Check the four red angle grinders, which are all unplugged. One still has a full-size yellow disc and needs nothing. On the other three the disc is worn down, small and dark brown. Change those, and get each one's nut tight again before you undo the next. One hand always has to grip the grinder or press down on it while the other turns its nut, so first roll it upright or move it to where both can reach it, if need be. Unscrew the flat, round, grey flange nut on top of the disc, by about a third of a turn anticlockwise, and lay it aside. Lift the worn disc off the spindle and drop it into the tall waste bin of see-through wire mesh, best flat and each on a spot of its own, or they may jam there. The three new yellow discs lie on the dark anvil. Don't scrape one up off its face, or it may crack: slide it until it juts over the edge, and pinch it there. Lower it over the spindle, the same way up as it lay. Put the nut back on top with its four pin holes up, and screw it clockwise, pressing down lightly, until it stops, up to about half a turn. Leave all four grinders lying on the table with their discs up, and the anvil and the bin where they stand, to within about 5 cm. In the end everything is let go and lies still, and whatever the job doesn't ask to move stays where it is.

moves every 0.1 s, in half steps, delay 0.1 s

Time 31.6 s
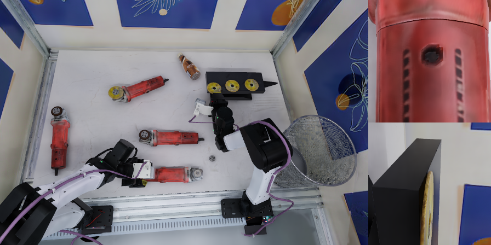C566 R556709377497517599499401516005 L486729288560580500501500400049

R500494500
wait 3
R500492500502500501505
R501488498
R500472494505500504500
R500456489507500505500
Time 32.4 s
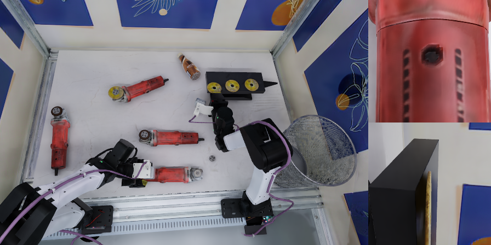C566 R556708377497515599499401515001 L486729288560580500501500400049

R490450467501504515500
R482456443491508525500
R464482403476512534500
R459508376463518538500
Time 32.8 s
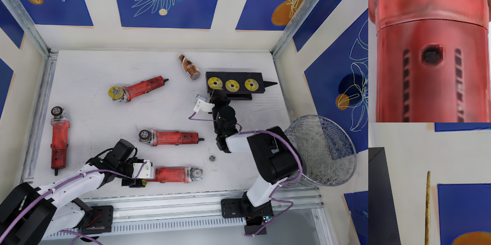C566 R551693372496509599511401510001 L486729288560580500501500400049

R463534358457524534500
R476550350454528529500
R491562344458530517500
R500566341463530508500
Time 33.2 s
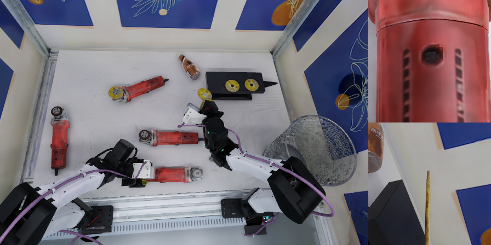C566 R538688350494521598533408522001 L486729288560580500501500400049

R512564339473526497500
R520558340483522488500
R532552342495512479500
R539544346504506472500
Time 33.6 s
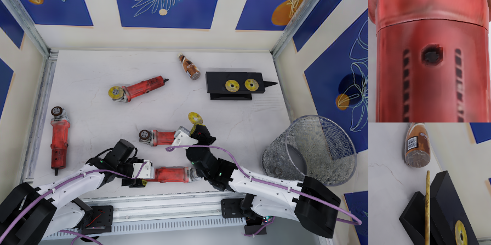C566 R530691324491530595539413531001 L486729288560580500501500400049

R547548353515492463500
R551548359525480458500
R564556378533468448500
R571558393539460444500
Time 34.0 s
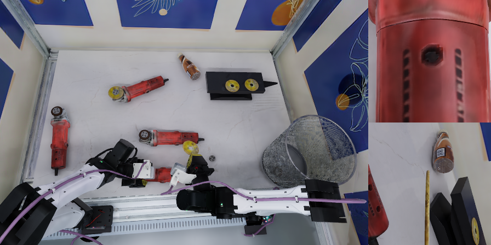C566 R528696300479528594527409533001 L486729288560580500501500400049

R573556430540466446500
R568548458539474450500
R557532488534488463500
R542516500530496474500
